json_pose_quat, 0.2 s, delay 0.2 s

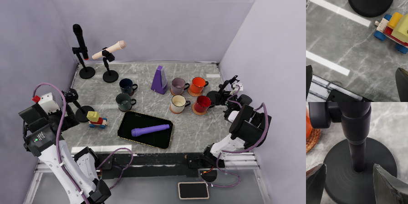R 385 -456 95, 97 6 -26, 4 -100 -6, 52. L 140 390 243, 66 30 -69, 42 -91 1, 88. Camera -124 7 858, 51 -3 -86, -2 -100 2
{"right": {"position": [0.385, -0.456, 0.095], "rotation": [0.037, -0.792, 0.002, -0.609], "gripper": 0.052}, "left": {"position": [0.140, 0.390, 0.243], "rotation": [0.081, -0.897, -0.201, -0.385], "gripper": 0.088}}

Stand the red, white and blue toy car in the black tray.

{"right": {"position": [0.364, -0.462, 0.120], "rotation": [0.019, -0.781, -0.014, -0.624]}, "left": {"position": [0.148, 0.352, 0.212], "rotation": [0.020, -0.910, -0.058, -0.411], "gripper": 0.089}}
